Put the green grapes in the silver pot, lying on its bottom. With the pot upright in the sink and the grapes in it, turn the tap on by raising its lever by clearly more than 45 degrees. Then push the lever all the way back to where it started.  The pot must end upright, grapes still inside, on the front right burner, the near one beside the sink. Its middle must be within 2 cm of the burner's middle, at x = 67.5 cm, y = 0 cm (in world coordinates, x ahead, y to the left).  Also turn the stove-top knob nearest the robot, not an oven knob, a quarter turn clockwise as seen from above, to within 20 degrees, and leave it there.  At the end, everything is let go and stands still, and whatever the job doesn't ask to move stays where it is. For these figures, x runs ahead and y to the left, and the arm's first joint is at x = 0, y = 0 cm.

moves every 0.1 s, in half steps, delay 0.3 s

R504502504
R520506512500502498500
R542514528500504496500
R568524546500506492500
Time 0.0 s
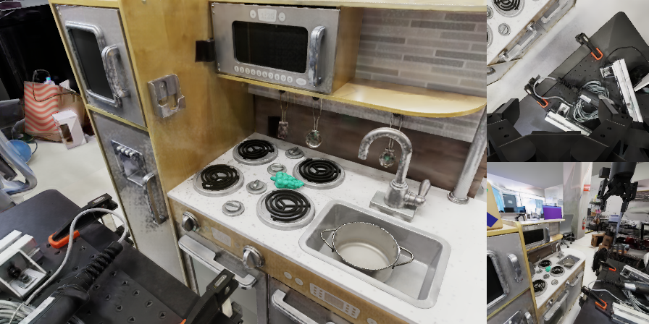C533 R462501321500600500515500401085

R594536568500508490500
R618552590502508486500
R638568612502510484500
R652588632504512480500
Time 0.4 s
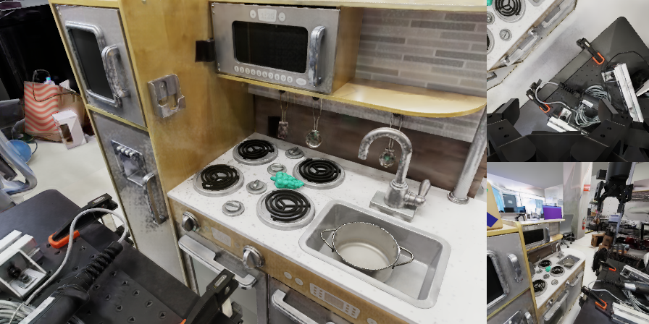C533 R467503324502600500513500401085

R660610650506514478500
R660634666508516478500
R620610632506514482500
R614628640508514482500
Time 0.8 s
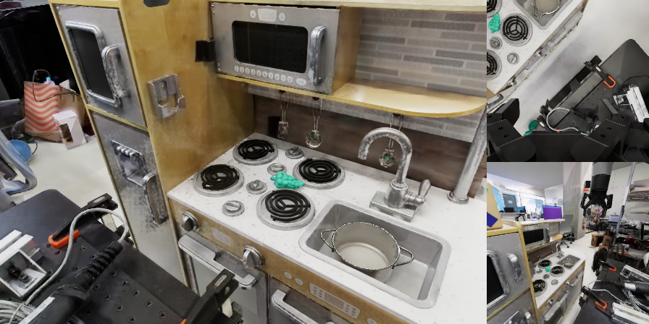C533 R482510337508600501509500400085

R606646648508516482500
R604676666512516480500
R578646632510514484500
R568664638512514482500
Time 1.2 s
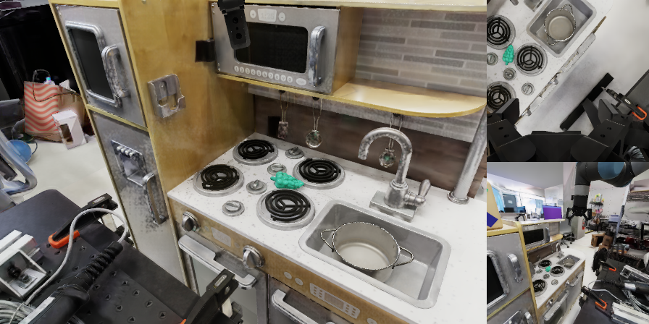C533 R499524354517598503503502400085

R554680640512514482500
R544702646514516482500
R530666616512512486500
R518676612514512486500
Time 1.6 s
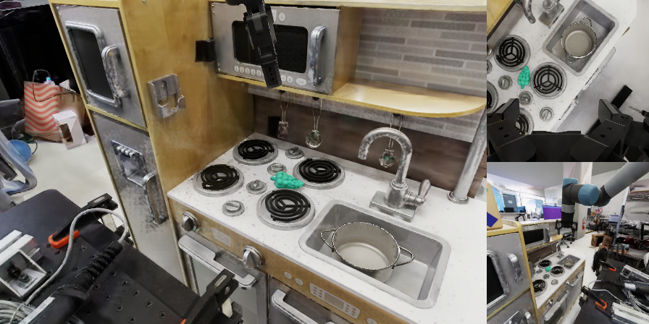C533 R510543372525597506497507400085

R504680604514512486500
R494690602516512486500
R484692594516514486500
R476682582516512488500
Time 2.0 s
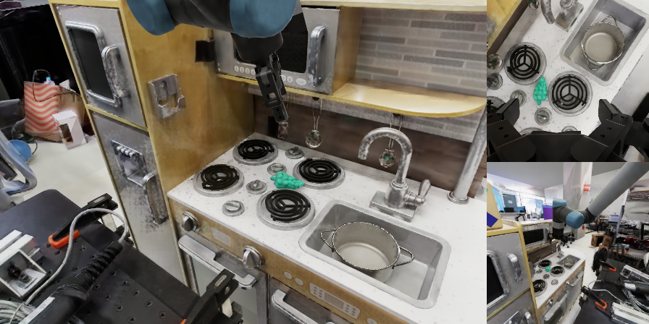C533 R515564387532594510492513401085

R470660566514510490500
R470632550512508492500
R476598534508506494500
R482566520506504496500
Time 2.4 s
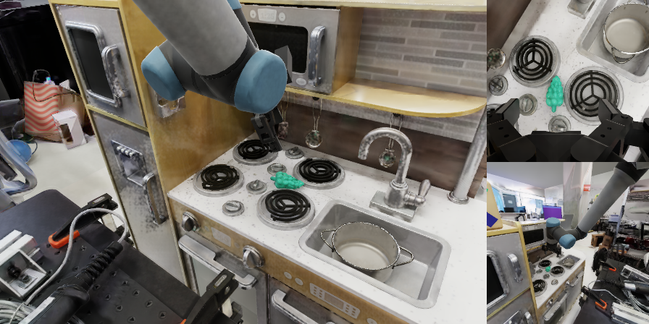C533 R514586399538591514488520403085

R488540510
R492522504
R494514502
R496508500
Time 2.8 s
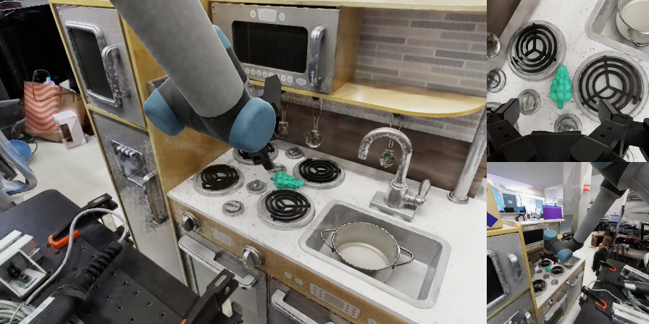C533 R512598404541589517486525404085

R496506500
R498504500
hold
hold
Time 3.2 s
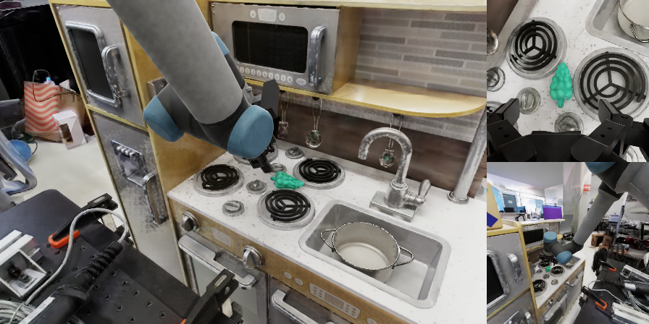C533 R511600404542589518486526404085

hold
hold
R504508504496502502465
R508520508494502502465
R512530512490504502465
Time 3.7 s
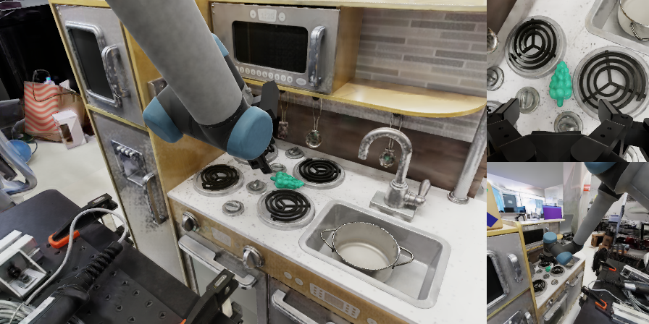C533 R511601404542589518486525404085

R512536514490504502490
R514540512488504504473
R516542512488504504487
R518542510488504504500
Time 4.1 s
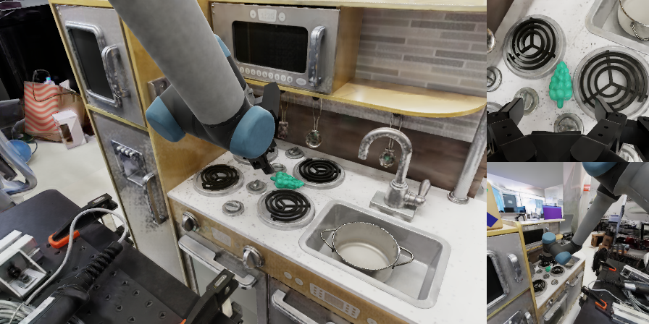C533 R511602405541590516485524404077

R516536508490502502500
R516538508490502502500
R516538508488502502500
R518540508488502502500
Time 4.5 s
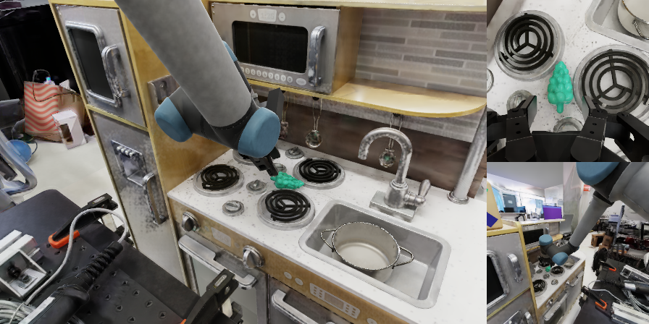C533 R514607407540591510483518403050

R518542510484504504500
R520542510482504504500
R516536508484504504500
R516534508482504504500
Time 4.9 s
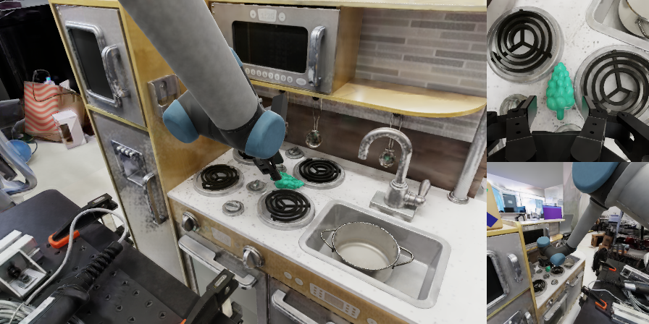C533 R516612408540592506482514403050

R514534508482504504500
R512530508484504504500
R512528508486502504500
R508520506490502502460
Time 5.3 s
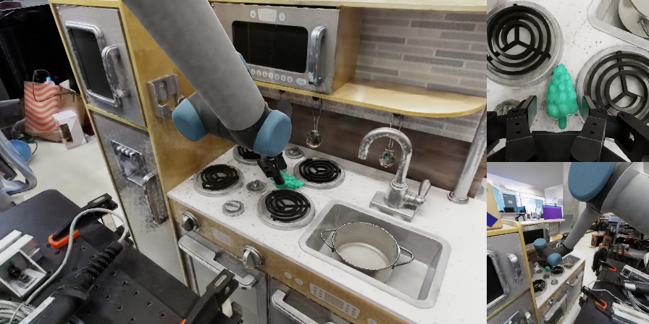C533 R518616409538592499480507402050

R506514504494500502460
R502508502498500500460
R500504500
R500502500500500500460
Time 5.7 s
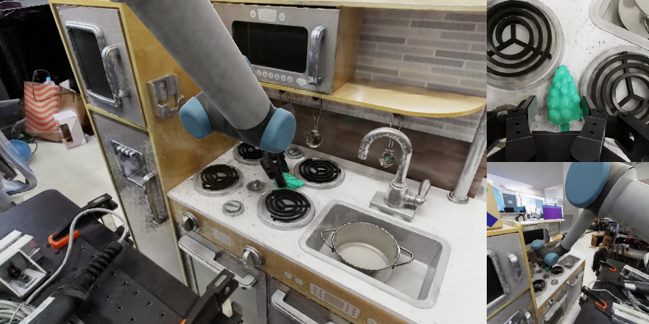C533 R519619410537593493479501402050

R500502500500500500464
R500502498500500500464
R500502498500500500464
hold
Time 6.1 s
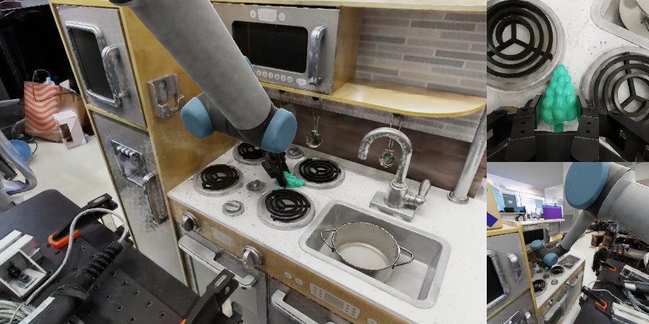C533 R520620410537593492479500402037

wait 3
R492490496506498500490
R488476494514498498490
R480446480520498492490
R476414468526498486490
R478396460524500482490
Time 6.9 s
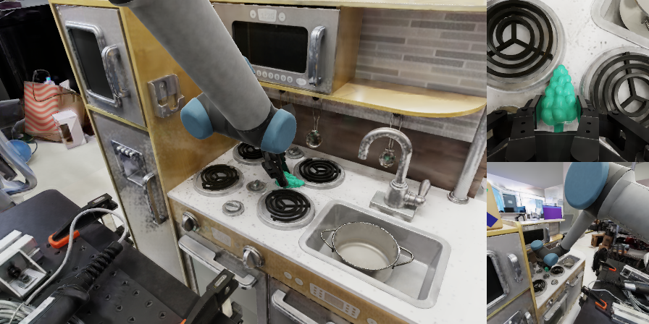C533 R519620410537593493479501402037

R482390456518502480490
R488412466512504484490
R494436478508504488490
R500458488506502494490
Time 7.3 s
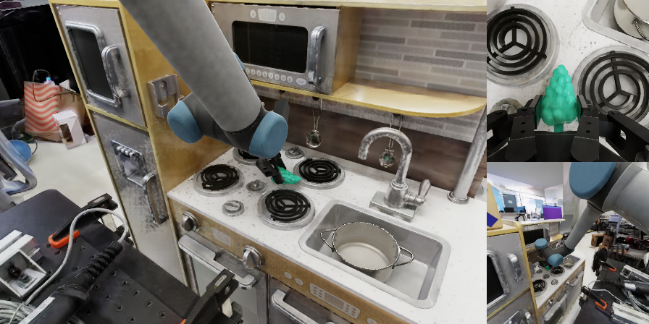C533 R516613406541591501480510402037

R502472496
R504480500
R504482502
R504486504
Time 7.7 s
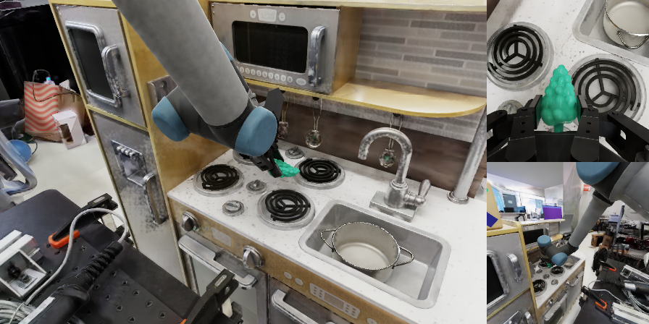C533 R515606403545589504480514403037

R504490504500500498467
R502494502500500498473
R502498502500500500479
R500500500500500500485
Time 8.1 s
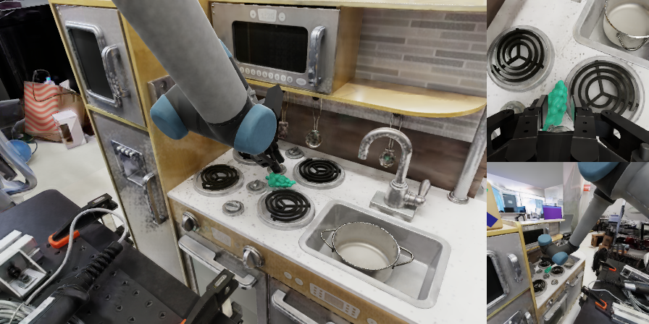C533 R515604403546589505480515403024

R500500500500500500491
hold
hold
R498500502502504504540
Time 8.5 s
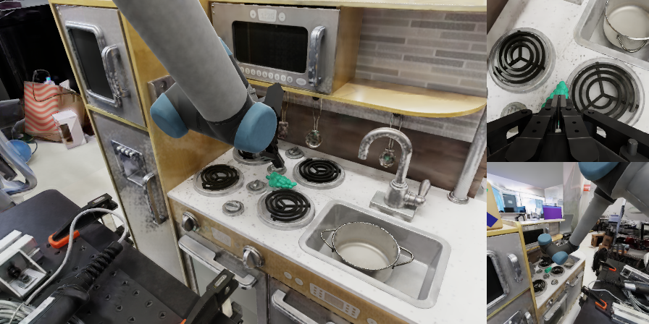C533 R515603403546589505480516403001

R496500504506510510540
R492500506510516516540
R492500508512520520540
R490500508512522522540
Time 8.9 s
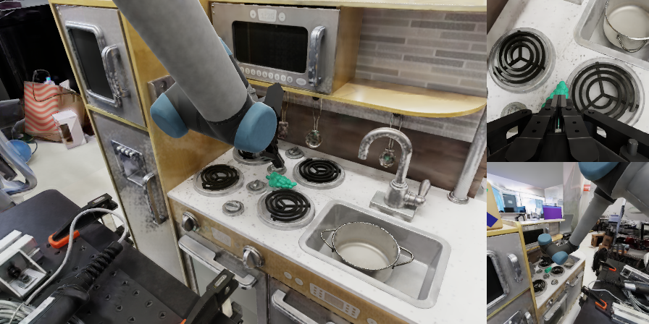C533 R515603403546589505479516403001

R492500506510520518540
R494500506510520518540
R494500506510518516540
R494500506510518516540
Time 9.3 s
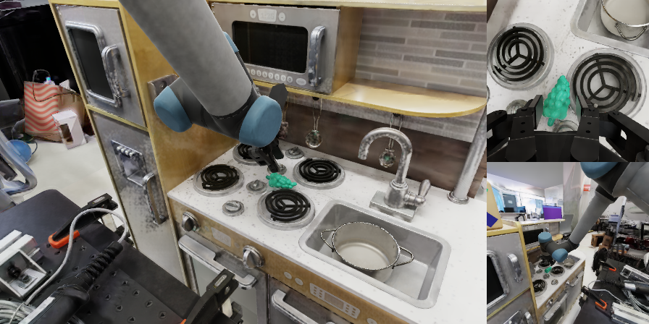C533 R514603404540592506471518406039

R494500506510518516530
R494498506510516514516
R494498506508516514506
R494498504508516514500
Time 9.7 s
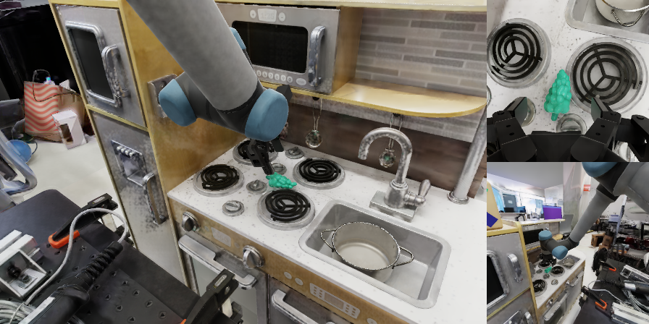C533 R513603405534594507463520409074

R494500504508516516500
R494500504510516516500
R496500506510516516500
R496500506510516516500
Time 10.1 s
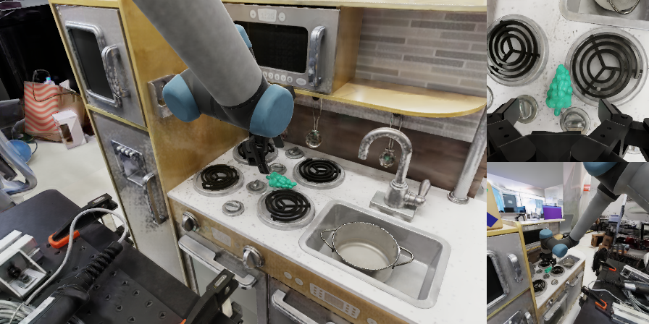C533 R512603405528596508456520413085

R494498506508516514500
R496498504508514512500
R496498502504510508500
R498498502504506506500
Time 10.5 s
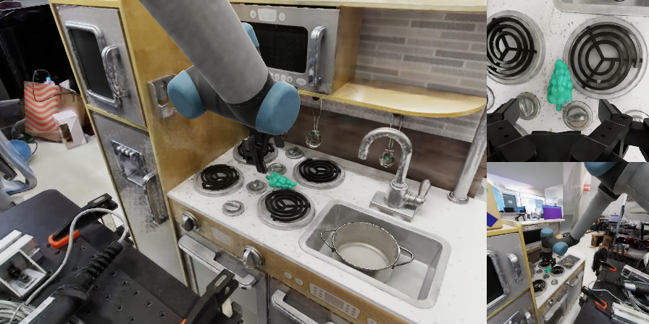C533 R512603406523597510449521417085

hold
hold
hold
hold
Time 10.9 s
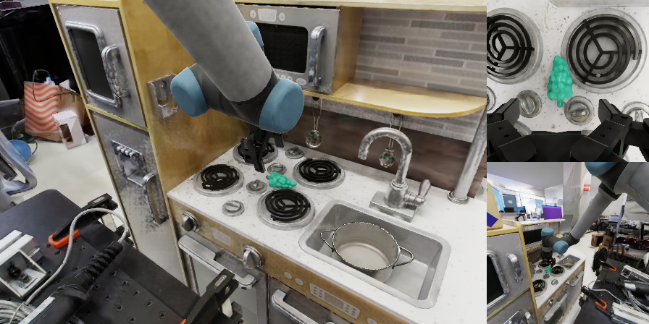C533 R511603407519597511445520419085

hold
hold
hold
hold
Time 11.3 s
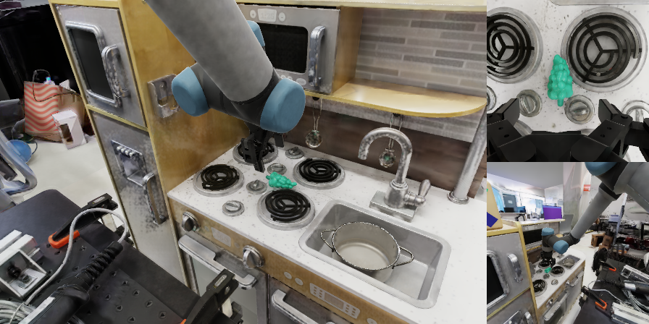C533 R511603407519598512444521420085

R502512504496500502468
R502524508494502502468
R502534512492502504468
R500546512490502506490
R498540510492502506476
R500542508492500506491
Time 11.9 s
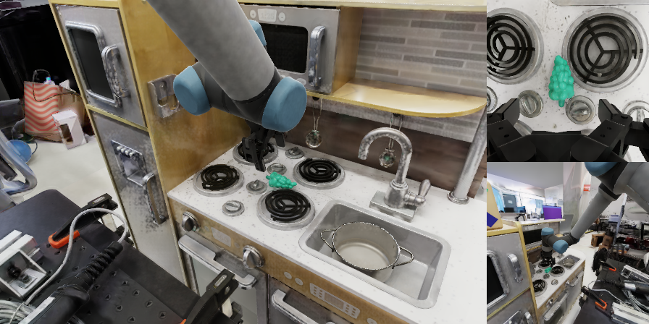C533 R512603407519598512444520420085

R500542506492500506500
R500544506490500506500
R500544504490500506500
R500542504490500506500
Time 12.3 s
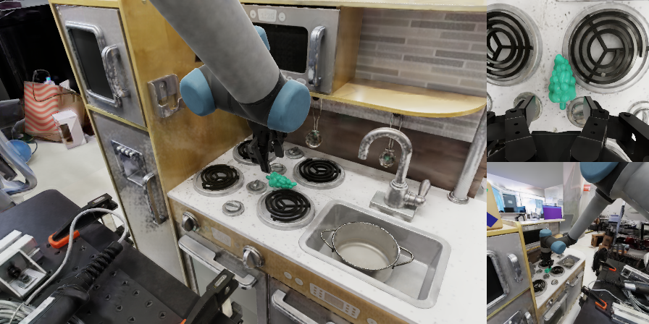C533 R512606408517598508442517420053

R500536502492500506500
R498534502494500506500
R498532500494500504500
R498532500494500504500
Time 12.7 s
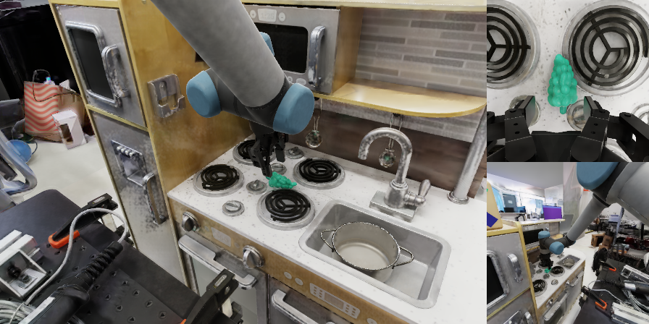C533 R513611409514599505442512420053

R498532500494500504500
R498530500494500504500
R498530500494500504500
R496528500
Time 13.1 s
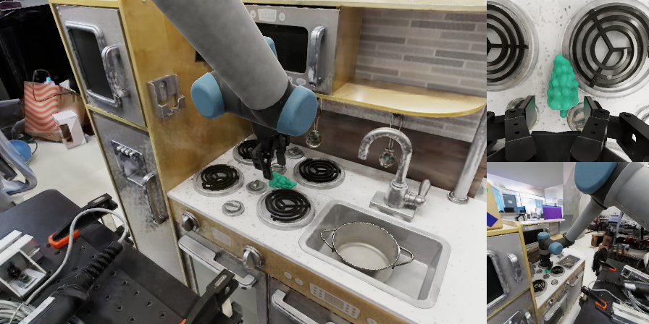C533 R514613410513599503442510419053

R496526498
R496524498
R496524498
R494522498496500502500
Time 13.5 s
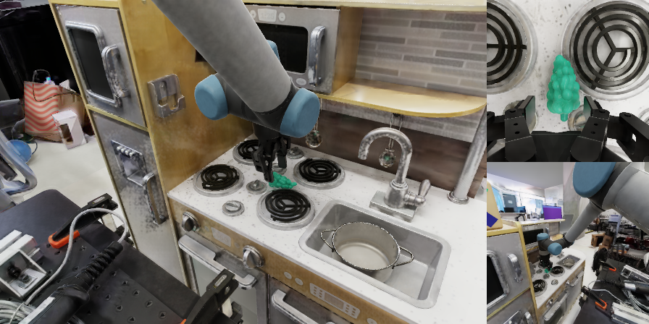C533 R514615410512599501441508419053

R494522498
R494520498
R494520498
R494520498496498504500
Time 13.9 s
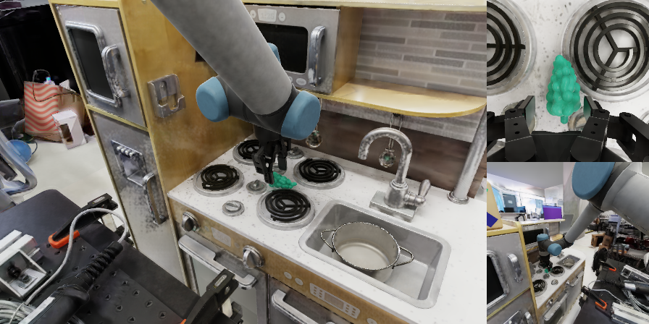C533 R514616410511599501441507419053

R494520498
R494520498
R496520498
R496520498
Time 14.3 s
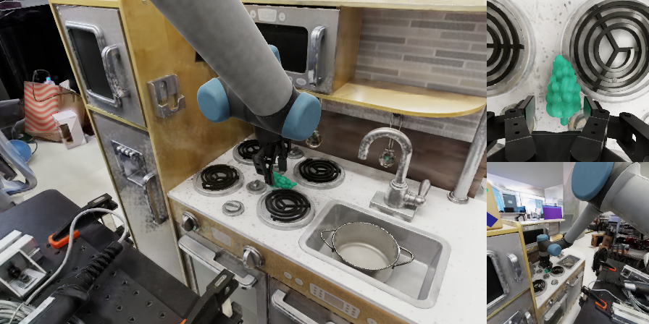C533 R514618410511599500441506419053

R496520498
R496520496
R496518496
R496516496498500502460
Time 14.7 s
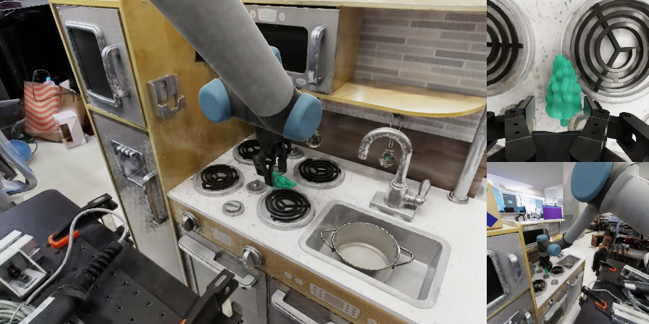C533 R514619410510599499441505419053

R496514496498500502460
R496512498498500502460
R496512498
R496508498498500500460
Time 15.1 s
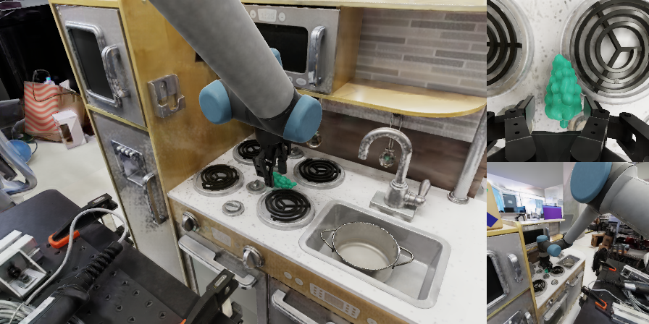C533 R514619410510600499441505419053

R494504496498500500460
R494504496498500500460
R494504496498500500460
R494504496
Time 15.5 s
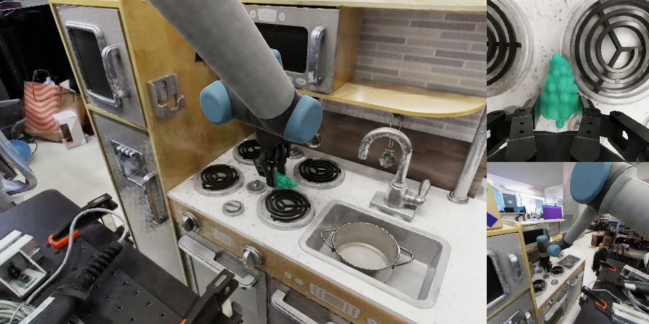C533 R514620410510600499441504419040

R494504496
R494504496
R494504498
R496504498
R496504498
R496504498
R496504498
R496504498
R496504498
R496504498
R496504498
R494482496
R492462496
R486434476506500496490
R484408456514500490490
R484400444518500486490
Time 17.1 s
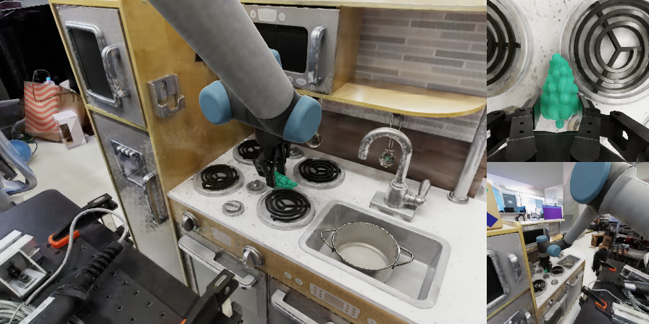C533 R514620410510599498441504419040

R486402438522500484490
R492424452518500488490
R496446468512500492490
R500464484508500494490
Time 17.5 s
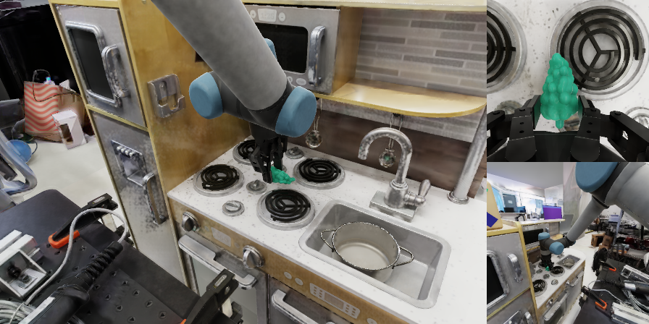C533 R512613406511599500441507419040

R504476494506500496490
R504482500
R506484502
R506486502
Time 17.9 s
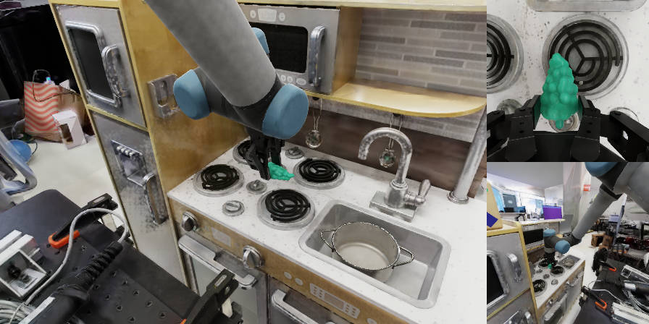C533 R511606400516599506442514420040

R504490502
R502494502
hold
hold
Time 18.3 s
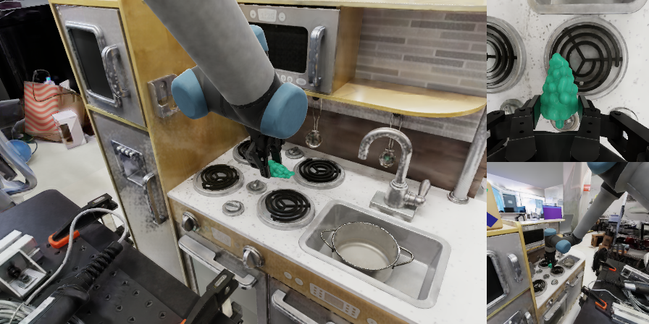C533 R511605400517598508442516420040

hold
hold
hold
hold
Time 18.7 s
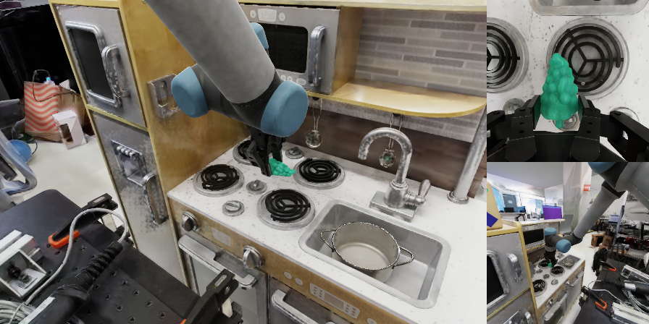C533 R511604400517598508442517420040

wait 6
R510506492498506502490
R542512474500522506490
R584522444500548510490
R630534410502574516490
R668544374502600522490
R690550344502618524490
R652540370502596520490
R650540360502598520490
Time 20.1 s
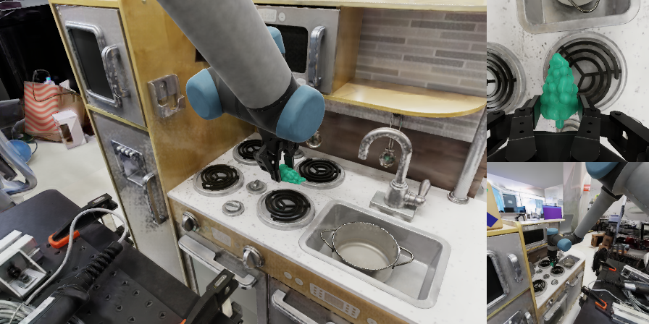C533 R517605397515599506433515427040

R640540358500594518490
R630536360500590518490
R606530380500576514490
R572520416500552510490
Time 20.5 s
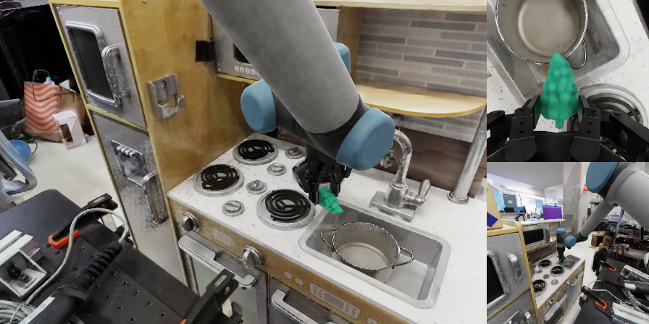C533 R539611379507600501406507467040

R542512448500532506490
R522506472500518504490
R512504484500508502490
R506502492
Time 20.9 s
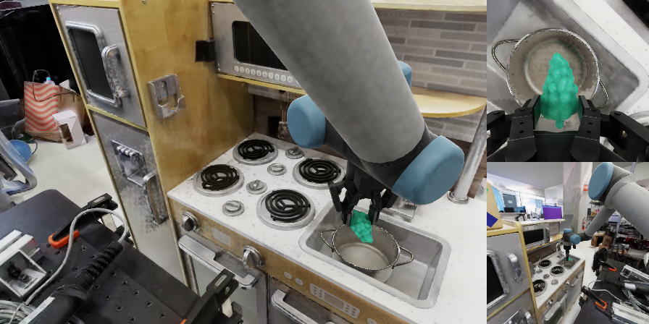C533 R552615365501600500400501499040

R504502494
R502500496
hold
hold
